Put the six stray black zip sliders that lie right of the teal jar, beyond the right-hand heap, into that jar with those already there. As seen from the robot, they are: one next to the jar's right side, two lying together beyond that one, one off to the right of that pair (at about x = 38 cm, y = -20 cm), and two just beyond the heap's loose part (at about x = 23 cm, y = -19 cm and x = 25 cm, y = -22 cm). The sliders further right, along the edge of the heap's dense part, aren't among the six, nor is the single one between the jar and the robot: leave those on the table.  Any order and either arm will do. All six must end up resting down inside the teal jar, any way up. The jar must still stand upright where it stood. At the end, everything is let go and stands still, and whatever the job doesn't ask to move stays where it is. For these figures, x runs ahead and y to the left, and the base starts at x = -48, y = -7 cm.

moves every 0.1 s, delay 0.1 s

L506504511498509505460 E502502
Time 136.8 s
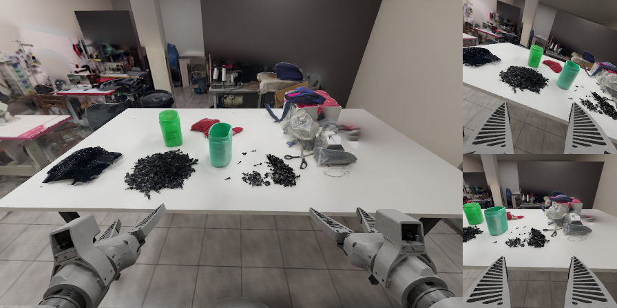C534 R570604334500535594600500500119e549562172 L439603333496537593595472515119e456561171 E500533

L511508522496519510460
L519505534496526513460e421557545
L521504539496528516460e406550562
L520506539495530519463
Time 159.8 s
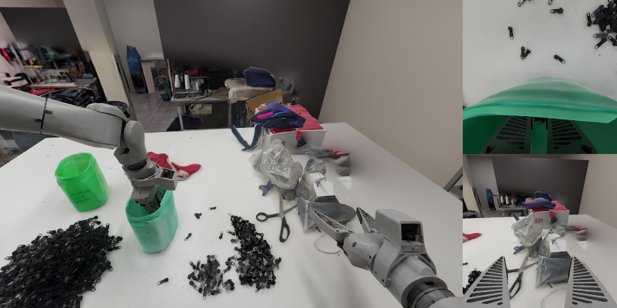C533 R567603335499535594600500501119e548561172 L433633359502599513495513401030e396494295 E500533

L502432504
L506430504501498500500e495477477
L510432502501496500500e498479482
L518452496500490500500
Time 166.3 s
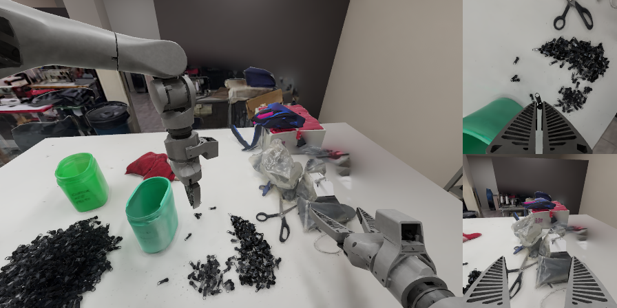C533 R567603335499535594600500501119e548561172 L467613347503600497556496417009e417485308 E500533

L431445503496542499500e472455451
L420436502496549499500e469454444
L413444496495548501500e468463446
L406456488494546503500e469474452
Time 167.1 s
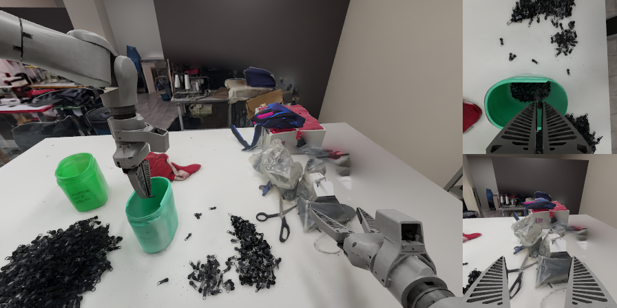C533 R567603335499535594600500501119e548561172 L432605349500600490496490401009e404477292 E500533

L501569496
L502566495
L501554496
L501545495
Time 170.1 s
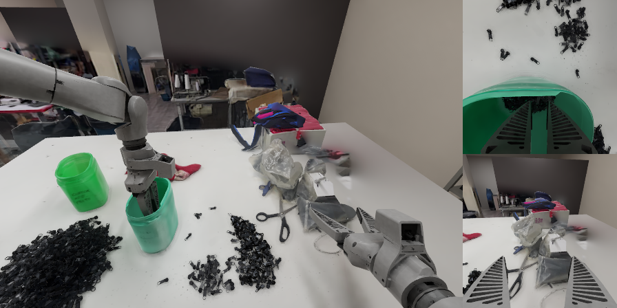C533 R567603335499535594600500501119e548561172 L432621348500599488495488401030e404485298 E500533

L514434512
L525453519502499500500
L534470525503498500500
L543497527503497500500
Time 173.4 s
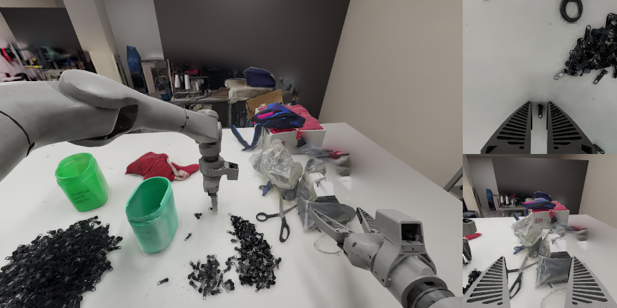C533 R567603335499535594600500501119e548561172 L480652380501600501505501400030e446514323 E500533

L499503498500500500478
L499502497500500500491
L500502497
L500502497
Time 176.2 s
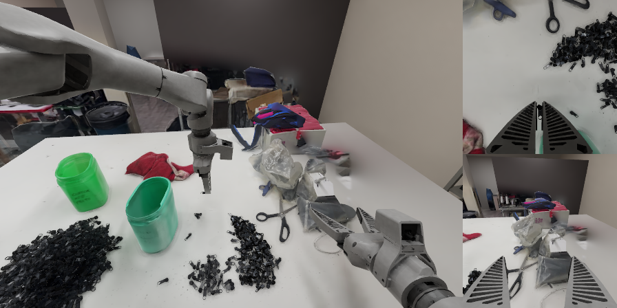C533 R567603335499535594600500501119e548561172 L473623374501600501502501400010e432493316 E500533

L458440487504503500500e451466465
L455446484504503500500e449472460
L450453481503502500500
L448471480503502499500
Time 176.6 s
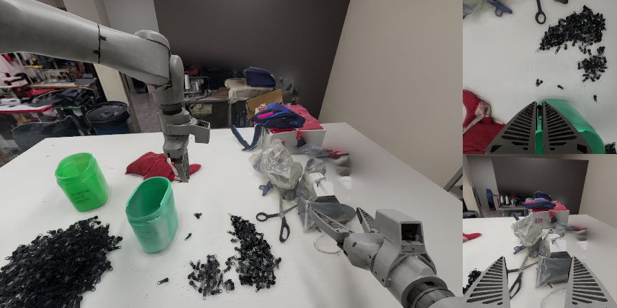C533 R567603335499535594600500501119e548561172 L455602366501600504498504400010e414480303 E500533

L450485481503503499500
L459511483
L470529488
L481551492
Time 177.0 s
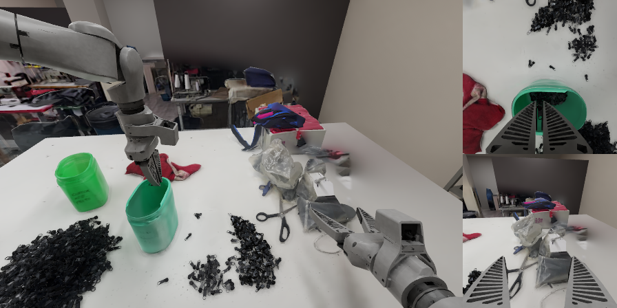C533 R567603335499535594600500501119e548561172 L437601358501600506495506400010e399480290 E500533

L490565495
L495569495
L498566495
L498554497
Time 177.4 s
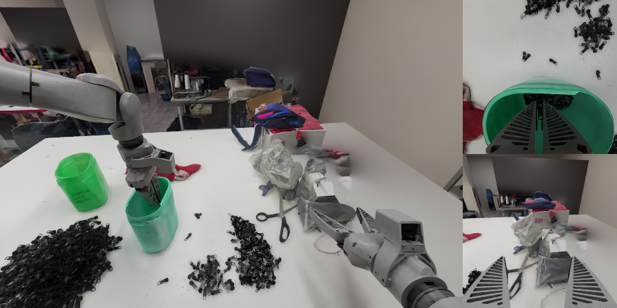C533 R567603335499535594600500501119e548561172 L433624357501600507496507400010e396490293 E500533

L499545497e501527513
L500530499e499521508
L498523497
L497511500
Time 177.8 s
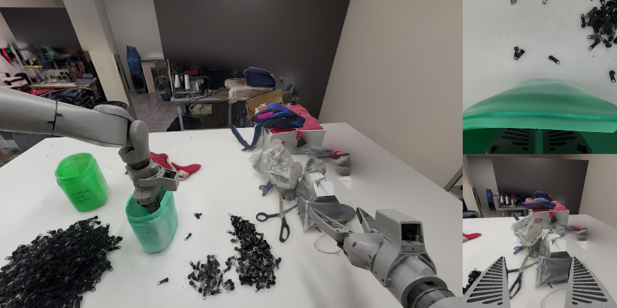C533 R567603335499535594600500501119e548561172 L433639356502600506495506400010e397498298 E500533

L498504501
L499501503
L499501503
L499501503
L499501503
L500501502
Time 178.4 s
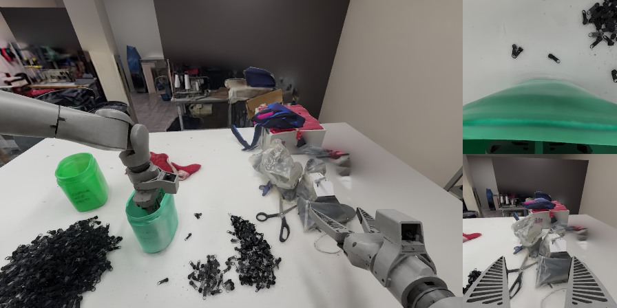C533 R567603335499535594600500501119e548561172 L433640356501600506495506400010e397499299 E500533

hold
hold
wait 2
L500500500500500500521
L500500500500500500521
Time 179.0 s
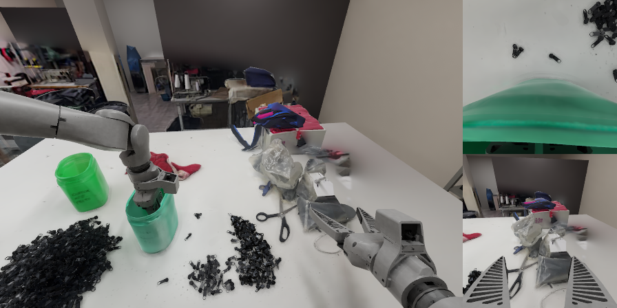C533 R567603335499535594600500501119e548561172 L433641356501600506495506400013e397500299 E500533

L500500500500500500515
hold
hold
hold
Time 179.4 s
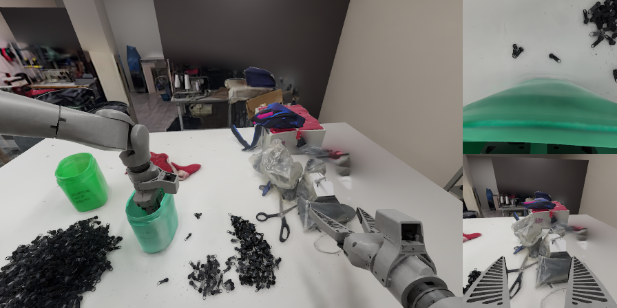C533 R567603335499535594600500501119e548561172 L433641356501600506495506400030e397499299 E500533

hold
L500492500
L500485500
L500464500
L499449499
L501433503501500500514
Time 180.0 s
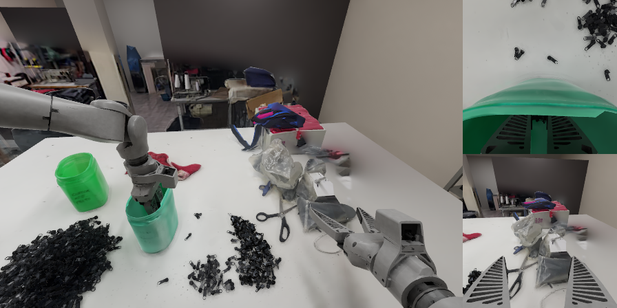C533 R567603335499535594600500501119e548561172 L433632356501600505494505400030e396495296 E500533

L503427504502500500514e493473475
L510428508502502500509e500473482
L516435508500504500500
L529457512499507500500
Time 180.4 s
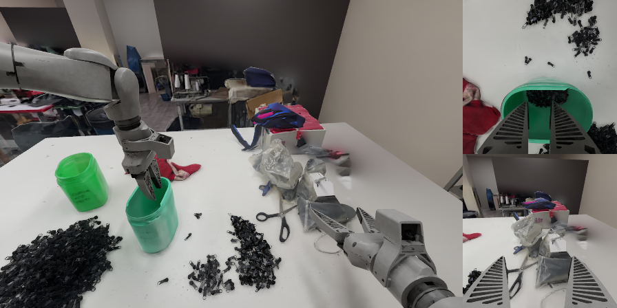C533 R567603335499535594600500501119e548561172 L436605357502600506492506400043e396485289 E500533

L540477516499509500500
L548509515498513501500
L553531516497516501500
L545553511496518501500e542518542
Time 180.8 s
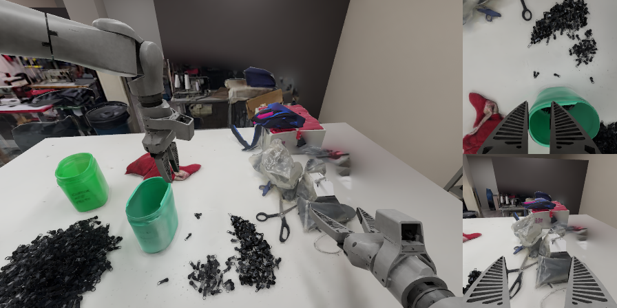C533 R567603335499535594600500501119e548561172 L452599366502600506478507403043e406481297 E500533

L535566506496518501500e537527538
L521572500496516501500
L511576498497514501500
L504571496497509501500
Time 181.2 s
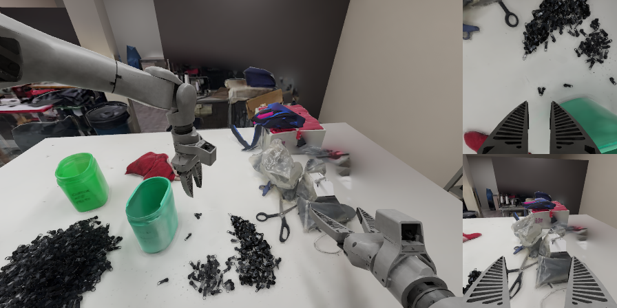C533 R567603335499535594600500501119e548561172 L464623370502600503455503411043e419491311 E500533

L502565494498504500500
L500546495
L499530494
L499514498
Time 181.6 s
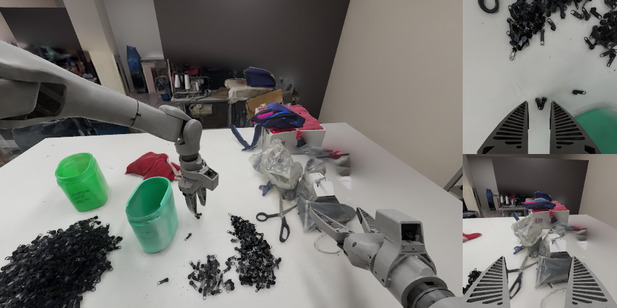C533 R567603335499535594600500501119e548561172 L465644370502600501450502413043e423503317 E500533

L499506498e498508501
hold
L497502497
L497501497
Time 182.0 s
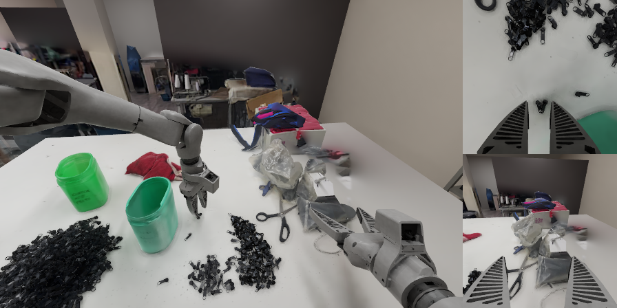C533 R567603335499535594600500501119e548561172 L465647370502600501450502414043e423506317 E500533

L498500498
hold
hold
hold
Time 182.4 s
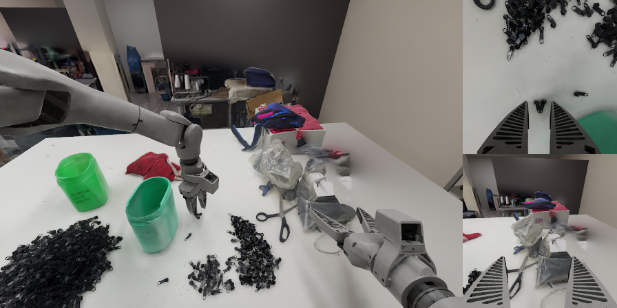C533 R567603335499535594600500501119e548561172 L464647369502600501450502413043e423506317 E500533

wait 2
L500505500500497500500
L500510500500493500500
L502514499499493500500
L501515499499495500500
L501512499
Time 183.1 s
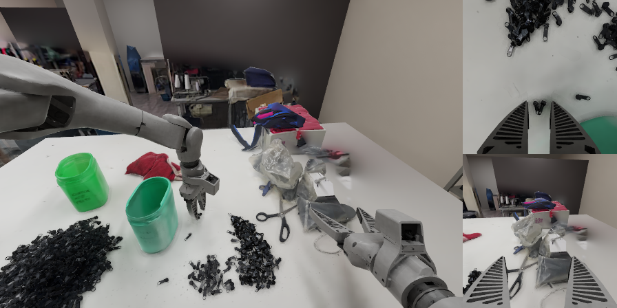C533 R567603335499535594600500501119e548561172 L464650369501600501456501410043e424508318 E500533

L501509499
L501504500500500500495
L501502501500500500495
L501501501500500500494
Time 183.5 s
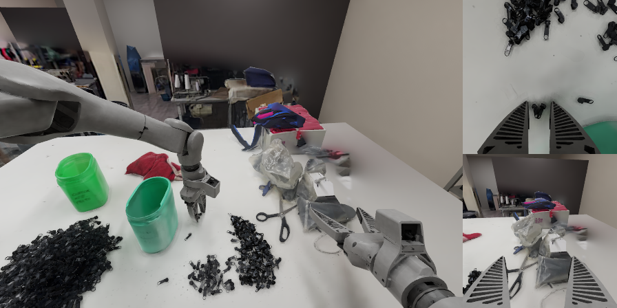C533 R567603335499535594600500501119e548561172 L464653369501600500457501410040e425510319 E500533

L501501500500500500494
L501501500500500500494
L500501500500500500494
L500501500500500500494
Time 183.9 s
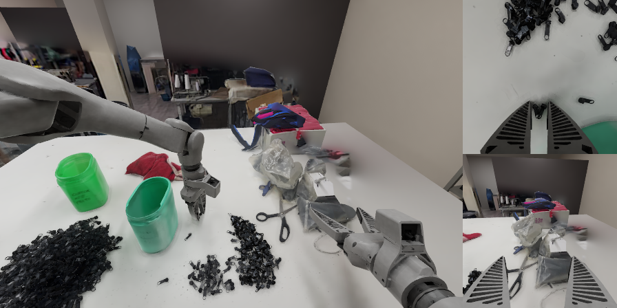C533 R567603335499535594600500501119e548561172 L464653369501600500457501410030e425510319 E500533

L500501500500499500494
L500500500500500500494
L500500500500500499494
L501500500500500499494
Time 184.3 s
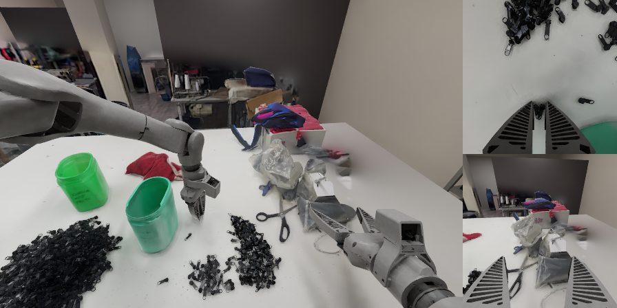C533 R567603335499535594600500501119e548561172 L464653369501600500457501410022e425510319 E500533

L501500500500500500495
L501500500500500500495
L500494500500500500507
L499488500
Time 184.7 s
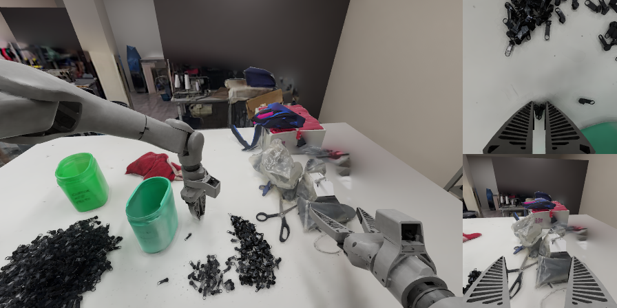C533 R567603335499535594600500501119e548561172 L464653369501600501457501410022e425510319 E500533

L500477500
L500471500
L501473501
L500479502
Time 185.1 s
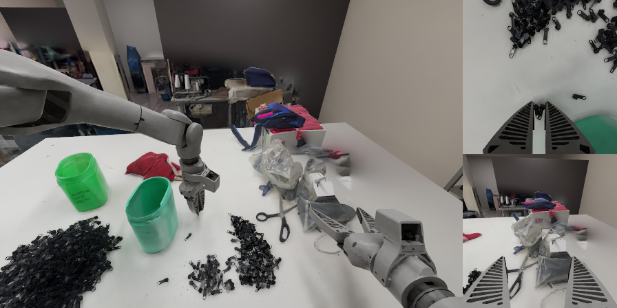C533 R567603335499535594600500501119e548561172 L464645369501600500457501410022e423505317 E500533

L500488501
L500495500
L501498499
hold
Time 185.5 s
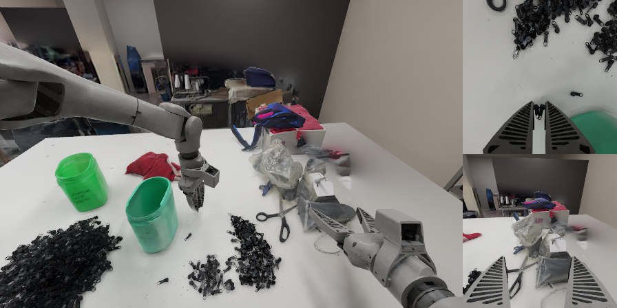C533 R567603335499535594600500501119e548561172 L464641369501600501457501410022e422502316 E500533

hold
L500492500
L500486500500499500500
L500469501500496500500
L501455501500494500500
L499441502500492500500
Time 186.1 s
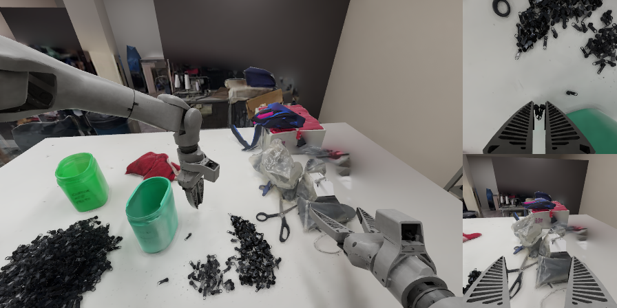C533 R567603335499535594600500501119e548561172 L465633368501600500460500408022e421498314 E500533

L496434501500490500500
L486432498501488500500
L478434494501487501500
L466446487500488501500
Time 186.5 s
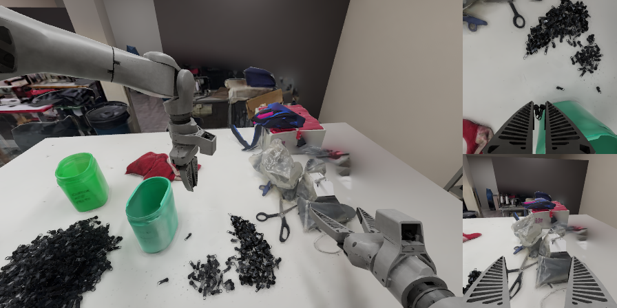C533 R567603335499535594600500501119e548561172 L461609366501600498474499403022e416486307 E500533

L456458482500488500500
L451481478500489500500
L451498479501491500500e470491467
L459522482501494500500e478501478
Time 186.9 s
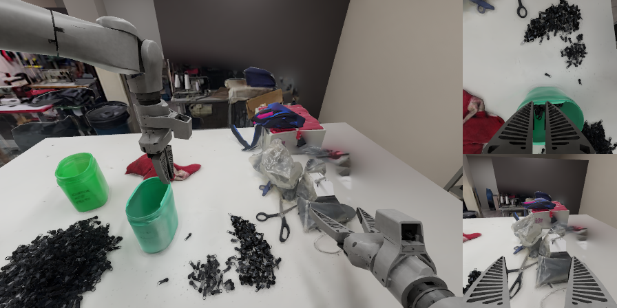C533 R567603335499535594600500501119e548561172 L444598358500600497490497401022e405479296 E500533

L472533489502496499500
L483552492
L490564495
L496566494
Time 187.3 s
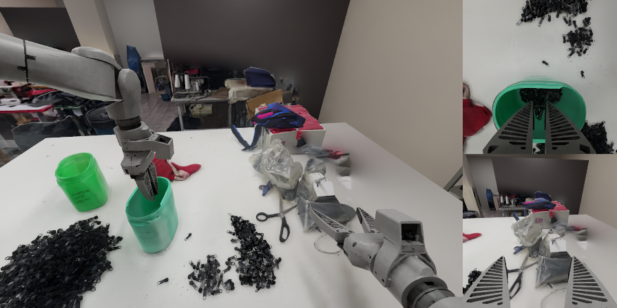C533 R567603335499535594600500501119e548561172 L433613354501600499496499400022e399484292 E500533

L497562495
L498551497
L499541498
L500527499
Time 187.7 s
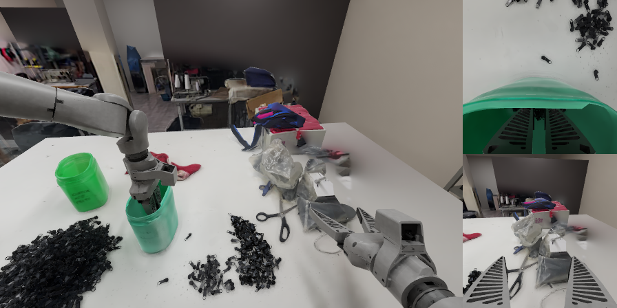C533 R567603335499535594600500501119e548561172 L432634353501600498496499400022e399494299 E500533

L500518499e499514505
L500509501e498509502
L497506498
L496502500
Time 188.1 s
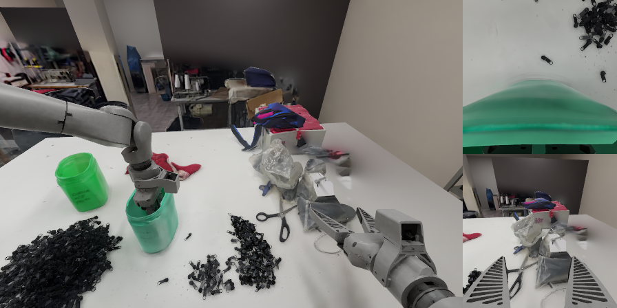C533 R567603335499535594600500501119e548561172 L433640352501600498495498400022e400498301 E500533

L497501501
L497501501
L497501501
L498501500
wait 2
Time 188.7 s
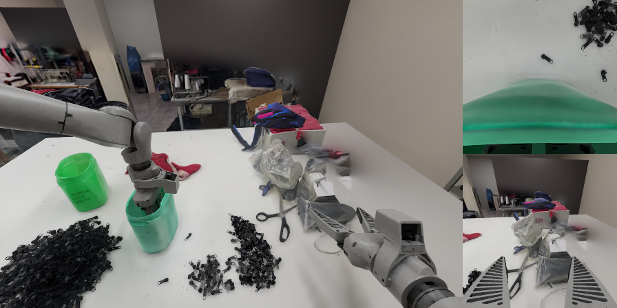C533 R567603335499535594600500501119e548561172 L433640353501600498495498400022e400498301 E500533

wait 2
L500500500500500500514
L500500500500500500513
L500500500500500500509
hold
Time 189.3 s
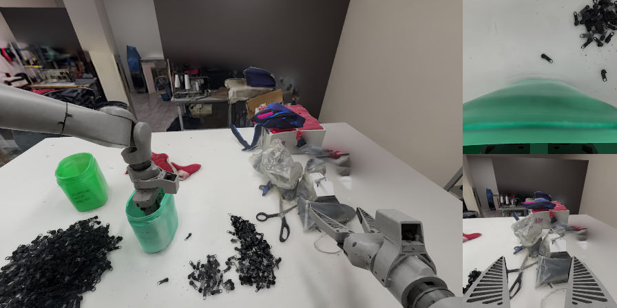C533 R567603335499535594600500501119e548561172 L433641353501600498495498400033e400499301 E500533

hold
hold
L500492500
L500485500
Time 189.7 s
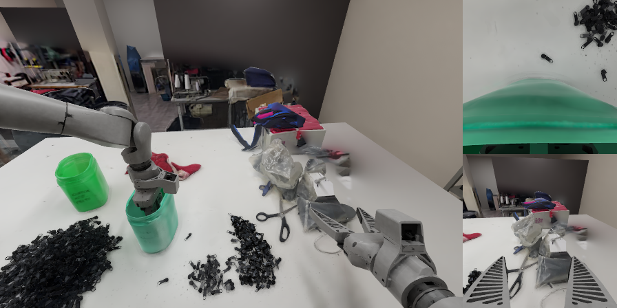C533 R567603335499535594600500501119e548561172 L432640352501600498495498400033e400498301 E500533

L502464502
L502448502
L505433504
L507426504
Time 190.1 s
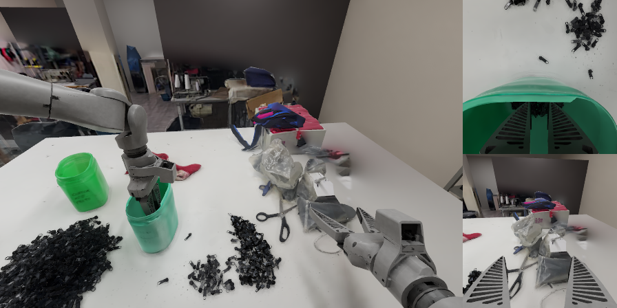C533 R567603335499535594600500501119e548561172 L432626351501600497495497400033e399491296 E500533

L514427503501496501500
L520430502501492502500
L529454498500489503500
L537475496500487504500
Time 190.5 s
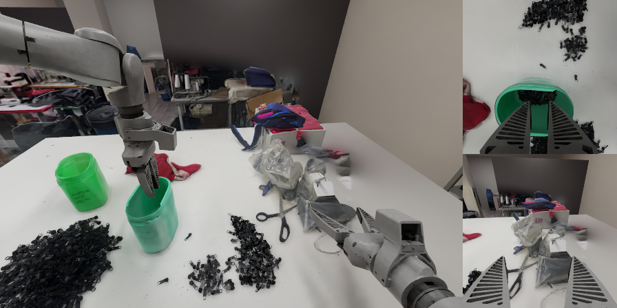C533 R567603335499535594600500501119e548561172 L438600352499600497504497400033e402480292 E500533

L543508492499483506500
L547530490498479508500
L533556486496477509500e556525549
L520571486495476509500e563524542
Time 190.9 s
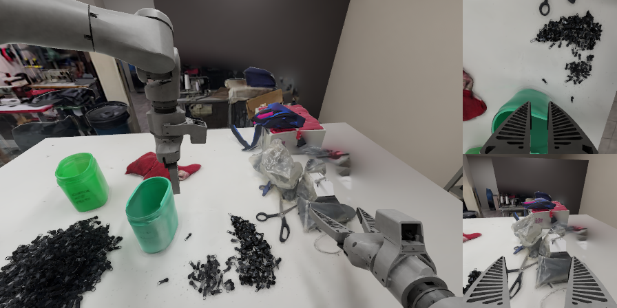C533 R567603335499535594600500501119e548561172 L456602351493600497529499404033e416480304 E500533

L511576497498475509500e557533537
L507584501499473509500e555546536
L504586500499480507500e545550530
L503580501500488504500e535547522
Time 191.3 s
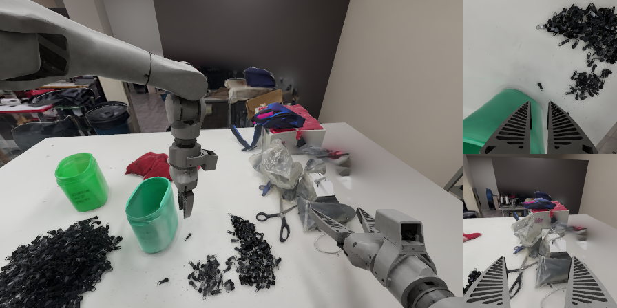C533 R567603335499535594600500501119e548561172 L458627349485598490555500416033e431491315 E500533

L505552499500496501500
L507528498
L505513499
L503505500e507500500
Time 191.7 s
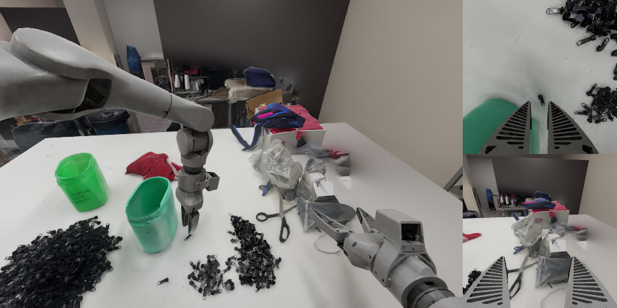C533 R567603335499535594600500501119e548561172 L458645348483598489560501420033e440502321 E500533

L503501501e506497500
L506498503
L506498501
L505499501
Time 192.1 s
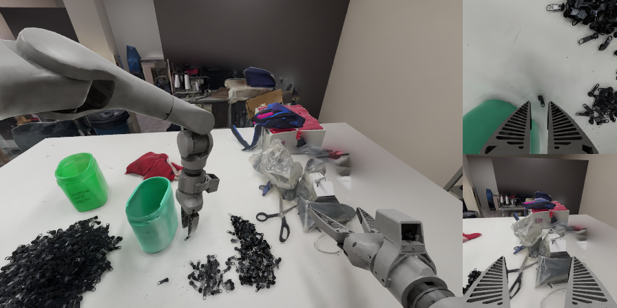C533 R567603335499535594600500501119e548561172 L458647348483598489560501420033e441502321 E500533

L503499501
hold
hold
hold
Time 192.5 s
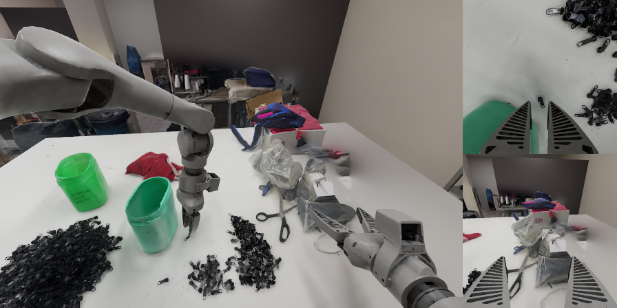C533 R567603335499535594600500501119e548561172 L459646349484598489560501420033e441502321 E500533

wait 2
L501505500
L501511500
L500515500
L498516501e514505502
L498512501e516501501
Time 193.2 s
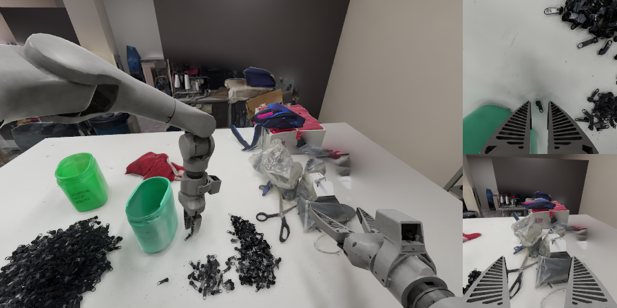C533 R567603335499535594600500501119e548561172 L459650348484598488561500421033e442504321 E500533

L503504504
L502501504500500500475
L499501502500500500475
L497501501500500501489
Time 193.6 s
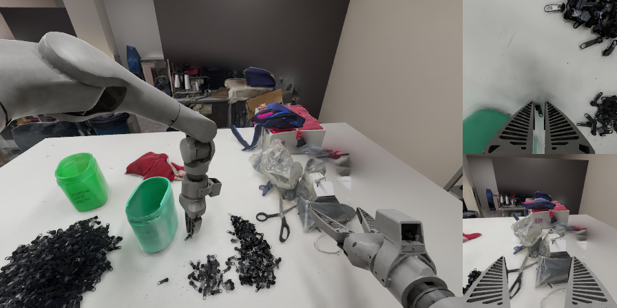C533 R567603335499535594600500501119e548561172 L460652349485598488561500421012e446504321 E500533

L496501500500500501505
L497501500
L496501500
L497495500
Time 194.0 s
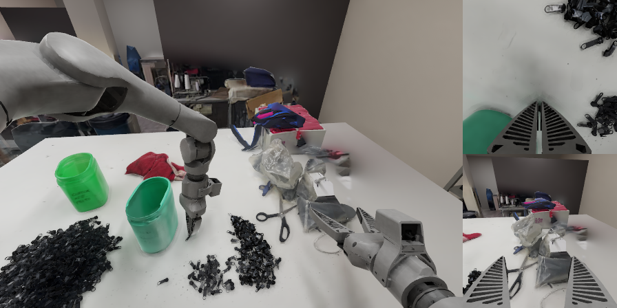C533 R567603335499535594600500501119e548561172 L460652349484598488561500420005e446504321 E500533

L497489500
L499478501
L501470500e502473493
L502473500e505474493
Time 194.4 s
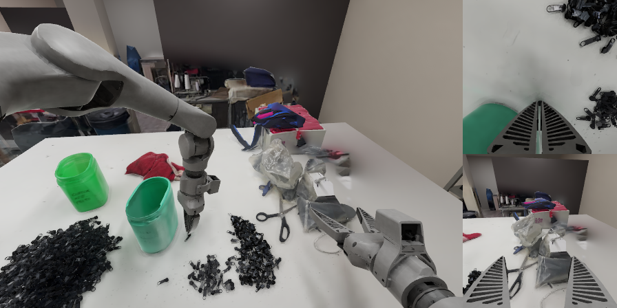C533 R567603335499535594600500501119e548561172 L458647348483598488561501421005e446501321 E500533

L504478504
L505488502
L503495500
L502498498
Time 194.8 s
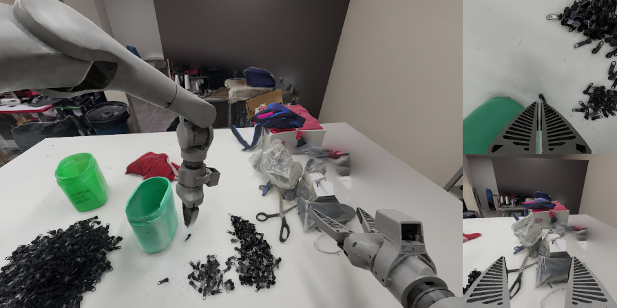C533 R567603335499535594600500501119e548561172 L459641349484598489561501421005e447495319 E500533

L502499498
L502499498
L502499499
hold
hold
